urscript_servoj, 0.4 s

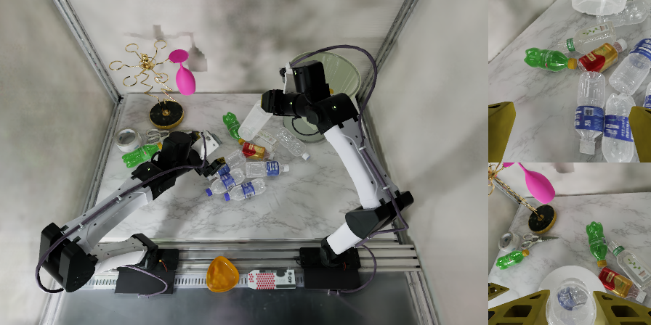R joints 28 90 109 -56 -9 23, 373 -90 380, 63 49 -60, 29 -87 -41, 28. L joints -34 66 51 -17 1 21, 301 86 239, 68 -52 -52, -71 -65 -28, 84. Camera -166 -6 965, 50 -1 -87, -1 -100 1
servoj([0.4877, 1.5783, 1.9098, -0.9821, -0.1593, 0.3983]) # right
rq_move(180) # right
servoj([-0.5989, 1.1473, 0.8944, -0.2900, 0.0191, 0.3630]) # left
rq_move(26) # left

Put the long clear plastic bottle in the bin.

servoj([0.4367, 1.6464, 2.1676, -1.0948, 0.0347, 0.2903]) # right
rq_move(198) # right
servoj([-0.4728, 1.1671, 0.9684, -0.5173, 0.0764, 0.4879]) # left
rq_move(24) # left
